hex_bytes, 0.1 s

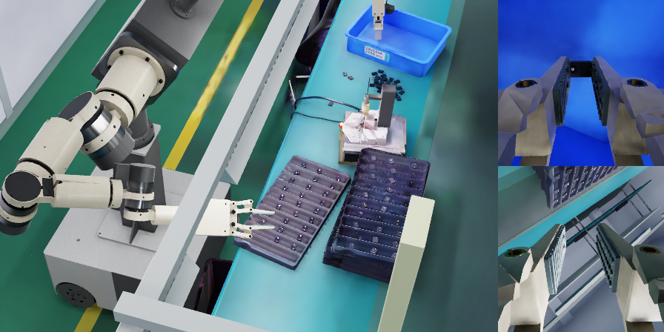R 42 1472 1226, 92 32 22, 2 -60 80, 24. L 440 1717 2258, 11 99 1, -9 2 -100, 16. Base. Head 0 60. Camera 1761, 0 72 69, 100 0 0

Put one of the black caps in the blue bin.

800800800800800800AE1800800800800800800FFF800800800800800
